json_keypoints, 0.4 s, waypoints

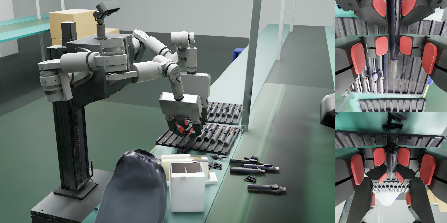R 422 33 82, -3 55 -83, -100 -4 1, 9. L 425 85 88, 1 -1 -100, -100 2 -1, 3. Camera 935 -1681 852, -32 88 -34, 94 34 0
{"right": {"points": [426.0, -32.7, 182.4, 436.7, 33.8, 82.1, 407.3, 32.7, 82.5]}, "left": {"points": [424.5, 86.7, 208.2, 413.9, 85.4, 88.1, 436.7, 84.9, 88.3]}}

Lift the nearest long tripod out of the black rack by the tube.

{"right": {"points": [426.8, -31.8, 179.6, 432.2, 35.3, 79.7, 411.6, 34.3, 80.0]}, "left": {"points": [426.1, 89.6, 207.1, 416.5, 89.2, 87.0, 436.5, 88.9, 87.1]}}
